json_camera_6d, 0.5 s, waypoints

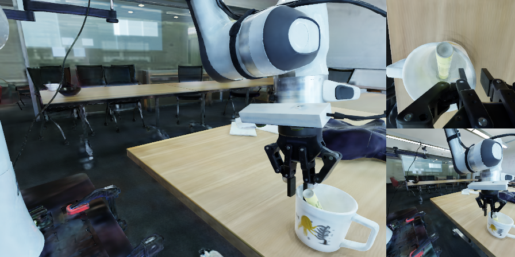R 205 123 438, 7 99 15, -64 -7 77, 27. Camera 322, 1 -96 -29
{"arm": {"position": [0.205, 0.123, 0.438], "rotation": [-0.768, 0.153, -0.621, -0.636, -0.070, 0.769], "gripper": 0.027}}

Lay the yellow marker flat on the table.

{"arm": {"position": [0.208, 0.079, 0.422], "rotation": [-0.821, 0.117, -0.559, -0.571, -0.128, 0.811], "gripper": 0.040}}
